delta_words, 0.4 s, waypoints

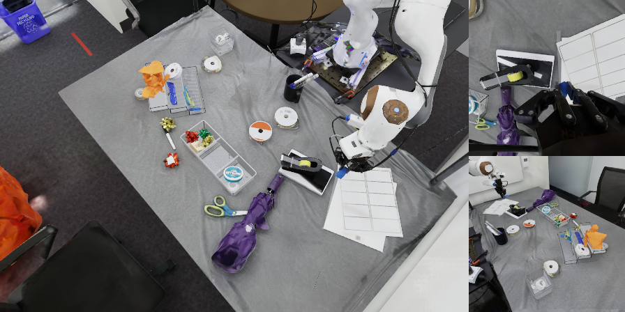R 398 985 442, -6 100 -2, 89 5 -46, 22. Camera 1129, 0 89 45, 100 0 0

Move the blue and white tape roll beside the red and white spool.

R right 72 down 22 near 8 tipnear 2 ccw 4 tipright 1 close 22
